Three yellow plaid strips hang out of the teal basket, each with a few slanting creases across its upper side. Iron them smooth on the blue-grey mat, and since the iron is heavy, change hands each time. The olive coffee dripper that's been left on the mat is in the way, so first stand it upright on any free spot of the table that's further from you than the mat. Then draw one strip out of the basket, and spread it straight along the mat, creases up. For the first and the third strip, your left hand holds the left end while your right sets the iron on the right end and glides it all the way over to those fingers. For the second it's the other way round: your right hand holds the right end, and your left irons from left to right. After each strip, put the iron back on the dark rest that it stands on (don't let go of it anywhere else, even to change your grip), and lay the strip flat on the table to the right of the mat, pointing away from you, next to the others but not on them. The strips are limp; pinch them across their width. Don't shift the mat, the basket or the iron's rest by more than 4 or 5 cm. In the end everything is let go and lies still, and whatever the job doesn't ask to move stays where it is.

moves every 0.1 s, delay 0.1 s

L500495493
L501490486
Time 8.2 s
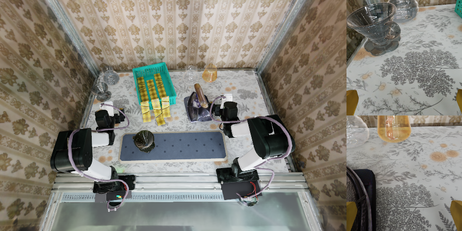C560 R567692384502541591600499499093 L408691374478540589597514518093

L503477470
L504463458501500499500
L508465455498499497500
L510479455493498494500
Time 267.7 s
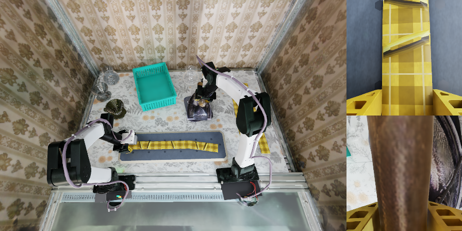C560 R537684382478597511597522493037 L442705325549587499501499400044

R498446509510499505490
R494449513512499507490
R492450517514499508490
R490449519515499509490
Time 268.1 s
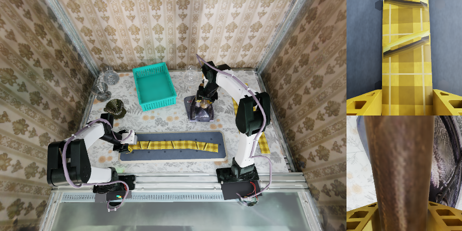C560 R539683379482598506598519491037 L442705325549587499501499400044

R490449520515499509490
R490451519515499509490
R491457516513499508490
R493465511511499507490
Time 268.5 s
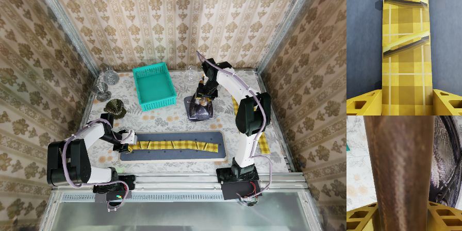C560 R537678382479597511597522492037 L442705325549587499501499400044

R496471506508499506490
R498478504507499504490
R498485504505499503490
R498493505504499501490
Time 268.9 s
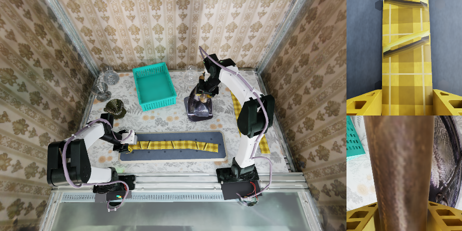C560 R537672383475595517596526494037 L442705325549587499501499400044

R498498505
R498501504
R498501504
R499501501
R500501498
R501501489
R504502481
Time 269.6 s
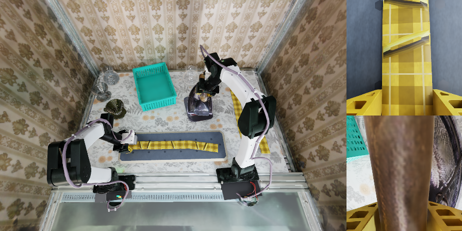C560 R537671383475595518596527495037 L442705325549587499501499400044

R506503467
R509506458499499500490
R509509454
R508511454
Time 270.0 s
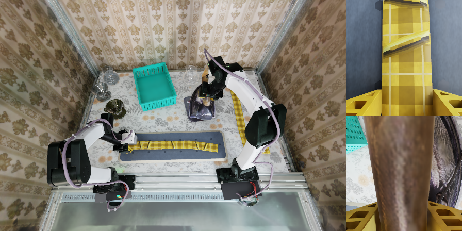C560 R541668371474595520596527496037 L442705325549587499501499400044

R505512461
R504514462
R504515462
R505517462497500499490
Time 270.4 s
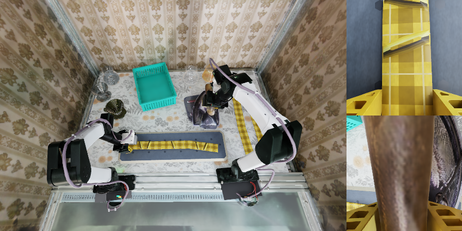C560 R543667357473594521596528498037 L442705325549587499501499400044

R506518461496500499490
R507519460495500499490
R507520462494501498490
R507523459493501498490
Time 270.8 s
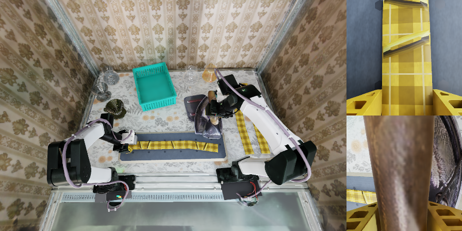C560 R546666345472593523596529500037 L442705325549587499501499400044

R507526458493501498490
R506527465493501497490
R507531467492501497490
R507535470492502496490
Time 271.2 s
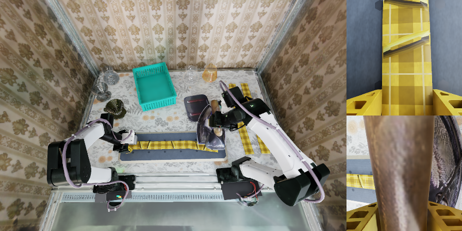C560 R548667332470593522595530501037 L442705325549587499501499400044

R505533480493502496490
R504535484493502496490
R504536489494502496490
R502535493495502496490
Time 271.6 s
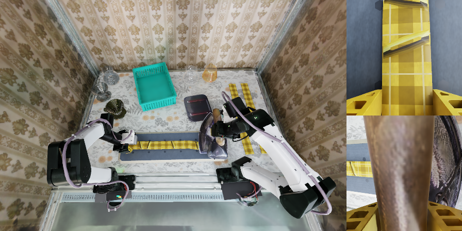C560 R550672323470593520595530501037 L442705325549587499501499400044

R501534497496502496490
R500532501496502496490
R500531504497503496490
R499528506497503496490
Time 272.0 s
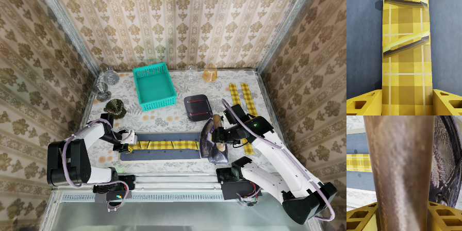C560 R551677320470594518595530501037 L442705325549587499501499400044

R499526507498502496490
R499526509498502496490
R500527509498502496490
R500526508497502496490
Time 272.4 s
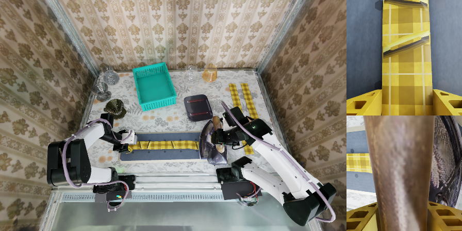C560 R550680320470594519595531501037 L442705325549587499501499400044

R500525508497502496490
R500524507497502496490
R500523507497502496490
R500521507497502496490
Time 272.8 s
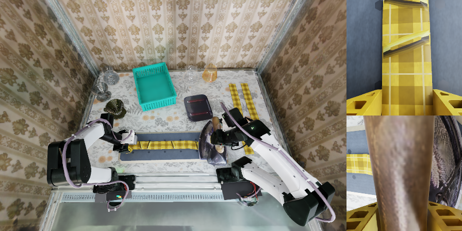C560 R550682320470594518595531501037 L442705325549587499501499400044

R501520507497502496490
R501519507497502496490
R501519506497502496490
R500519506497502496490
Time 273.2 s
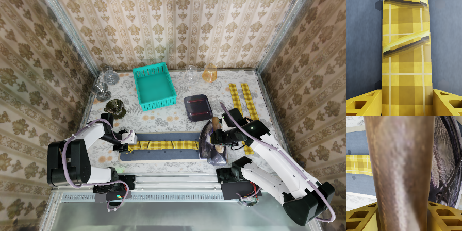C560 R550682320470593519595531501037 L442705325549587499501499400044

R501517505497502496490
R501513505497502496490
R502511502498501496490
R503509499497501497490
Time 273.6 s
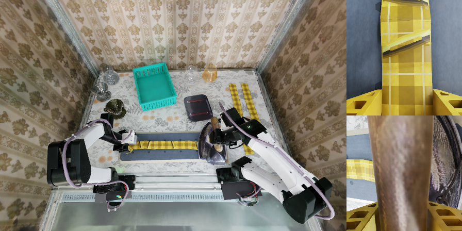C560 R549685323471594519595530499037 L443705325550587499501499400044

R504508495497500497490
R504507494496500497490
R505507494496500497490
R504506494496500498490
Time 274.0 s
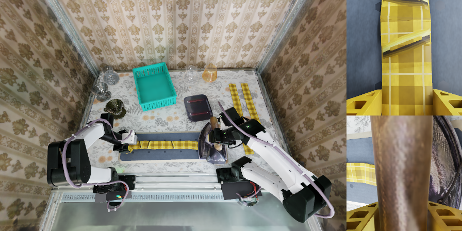C560 R549685323471594520595530499037 L443705325550587499501499400044

R503505494496500499490
R499503494496500501490
R496500494495500503490
R488498495495500505490
R481496496495499507490
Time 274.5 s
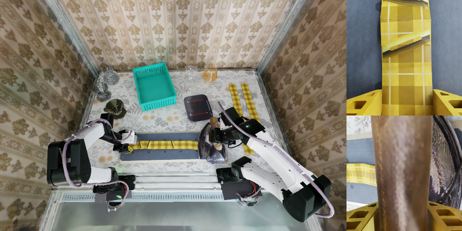C560 R549685323471594520595530498037 L443705325550587499501499400044

R471495496496499507490
R463494496496499507490
R456494497496499507490
R455494497496501507490
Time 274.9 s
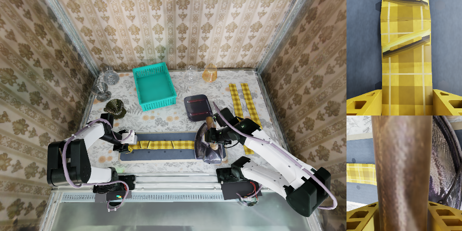C560 R541685324470593520595531501037 L443705325549587499501499400044

R456493497496502506490
R456493498496502506490
R456493498496502506490
R456494498496502505490
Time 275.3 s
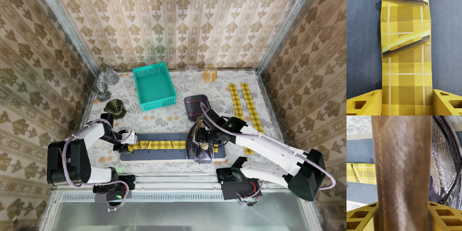C560 R529685324469593519595531500037 L443705325549587499501499400044

R456496498496502505490
R456495498496501505490
R456495498496501504490
R455495499497501504490
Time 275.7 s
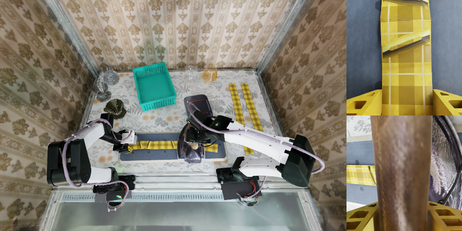C560 R518685325469593519595532499036 L442705325549587499501499400044

R455495499497501504490
R455496499498500504490
R456495499498500504490
R455495499498500504490
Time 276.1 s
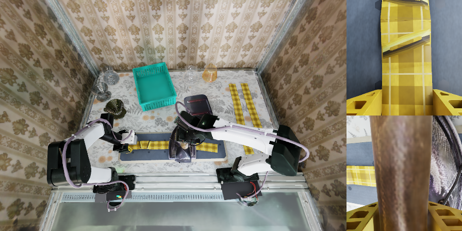C560 R507685325469593518595532499036 L442705325549587499501499400044

R455495499498500503490
R454495500498500503490
R455495500498500503490
R456496500499500503490
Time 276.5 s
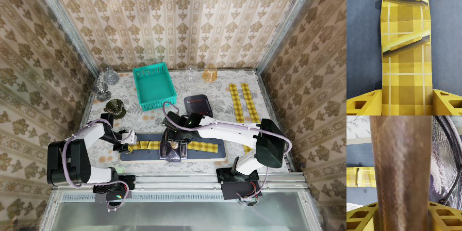C560 R494685326469593518595532499036 L442705325549587499501499400044

R457495499499500503490
R456496499
R456496499
R453496497498500503490
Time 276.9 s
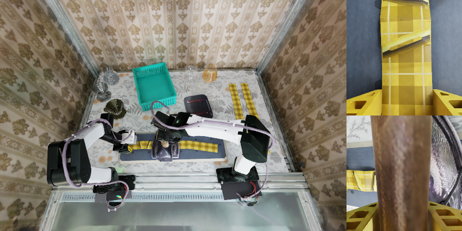C560 R486685328471594519595530497036 L442705325548588500501499400044

R448497494498498505490
R443499494498498508490 L502499500
R444500493498497510490 L503498500
R455497491497497508490 L503498499
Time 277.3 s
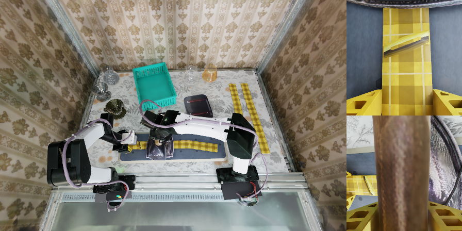C560 R474685329471593520595531497036 L442706325547588500500500400044

R470495491497497504490 L503498499499499497490
R474495492496498504490 L503498499499499497490
R476496491496498503490 L503498499499499497490
R480496490496498503490 L503498499499499497490
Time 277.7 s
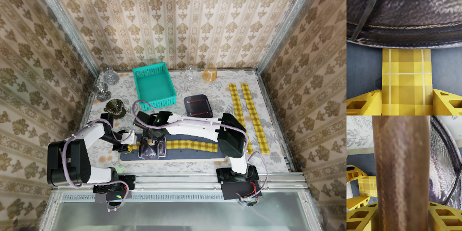C560 R469685329470593520595532497036 L442706325547588500500500400044

R481496490496498503490 L503498499499499497490
R482496490497498502490 L503498499
R482497490497498502490 L504498499
R483497490497497501490 L504498499
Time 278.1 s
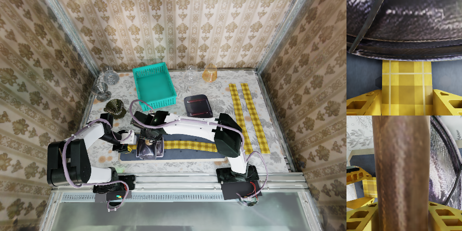C560 R466685329469593520595532497036 L441706325547588500501499400044

R486497490497497501490 L504498500
R488497490497497501490 L504498500
R491497490497498501490 L504498500
R492497490497498501490 L504498500
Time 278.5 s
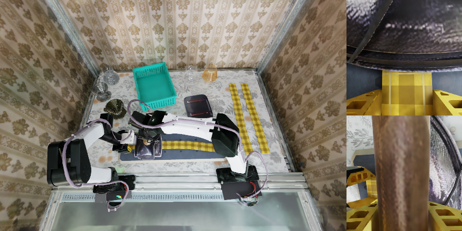C560 R464685329469593520595532497036 L441706325547588500501499400044

R491497489497498501490 L503498500
R492497489497498501490 L503498500
R493497490497497501490 L503498500
R494498490497497501490 L503498500
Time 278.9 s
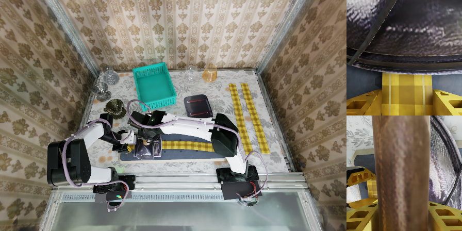C560 R464685329469593520595532496036 L441706325548588500502499400044

R494498490497497501490 L503498500
R494498491497497501490 L503498500
R495497490497497501490 L503498500
R495497490498497501490 L503498500
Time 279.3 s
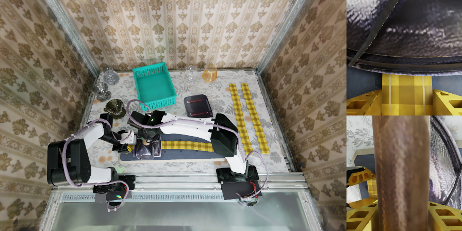C560 R464685329469593520595532496036 L441706325548588500502499400044

R495498490498497501490 L503498500
R495498491498497501490 L503498500
R500492492498497500490 L503498500
R505485493498497500490 L503498500
R518470496 L503498500
R530456499499498499490 L503498500
R534451500 L502499501
R537446502502498499490 L500499504
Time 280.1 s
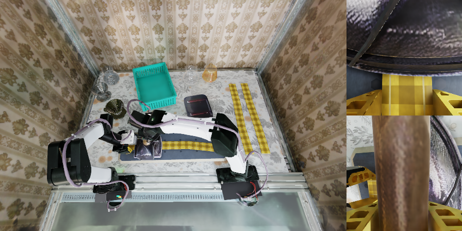C560 R465684328470594517595531496036 L443705323552586497503495400044

R533449503503498500490 L496501506503501504490
R528453503503498500490 L491504507503501507490
R524455503504498501490 L489505507503501508490
R522456504504498502490 L488505507503501508490
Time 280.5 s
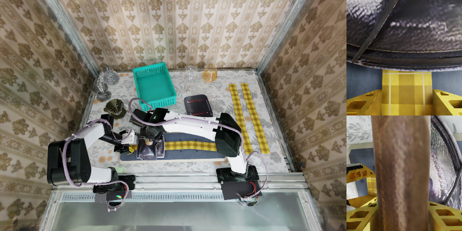C560 R468682328471595515595529497036 L445704323555583497502495400044

R522456504504499502490 L488505507503501508490
R522456505504499502490 L489505506503501508490
R520456505504500503490 L490504505503501507490
R513457506504501505490 L492504503502501506490
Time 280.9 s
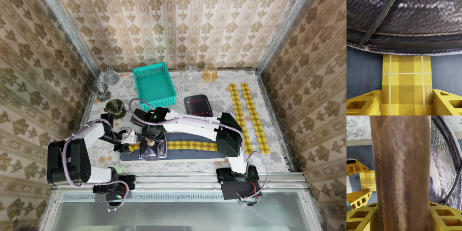C560 R472682327477596513597523499036 L444704325553585500502498400044

R503458507505502509490 L493504499500501504490
R493462507506502512490 L496504497499501503490
R488470506506501511490 L498503496
R488483505505501508490 L499502497
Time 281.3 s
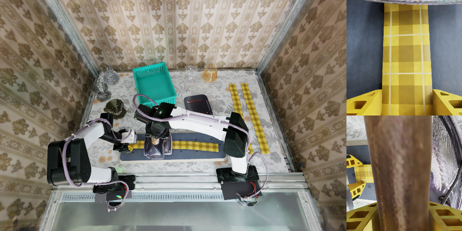C560 R476672327473595515596527499036 L443705326550587500502499400044

R489496504503501505490 L500501497
R493505504 L501501497
R495507503 L501501497
R496507503 L501501497
